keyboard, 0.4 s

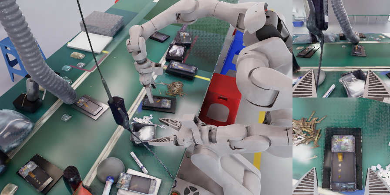R 40 945 970, 26 97 -4, -15 0 -99, 112. L 43 818 609, -85 38 36, 39 0 92, 119. Camera 1020, 0 71 71, 100 0 0

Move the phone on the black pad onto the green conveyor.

R> a1 f33 s2 x13
